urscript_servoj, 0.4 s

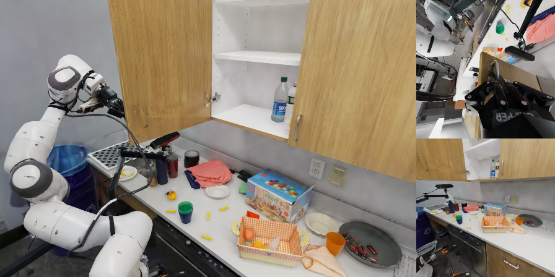R joints -40 -72 52 -78 18 62 61, 163 401 598, 53 -53 -66, 70 72 -1, 9. Camera -51 -567 938, 47 78 -42, 86 -52 0
servoj([-0.6927, -1.2529, 0.9161, -1.3641, 0.3153, 1.0811, 1.0668])
rq_move(227)

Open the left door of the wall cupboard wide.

servoj([-0.6927, -1.2518, 0.9161, -1.3634, 0.3165, 1.0806, 1.0685])
rq_move(180)
